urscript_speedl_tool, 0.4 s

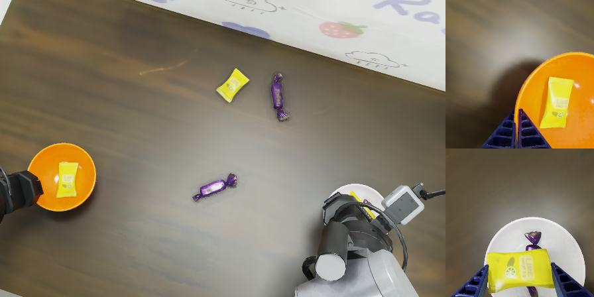R 225 912 107, 29 83 48, 66 19 -73, 61. L -327 938 160, 15 91 40, 96 -23 16, 4. Camera 1009, 0 97 23, 100 0 0

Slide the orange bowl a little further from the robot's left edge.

speedl(in_tool([-0.009, 0.007, 0.019, -0.01, 0.00, 0.02]), a=5) # right
rq_move(205) # right
speedl(in_tool([0.026, 0.022, 0.015, 0.00, 0.00, 0.00]), a=5) # left
rq_move(255) # left
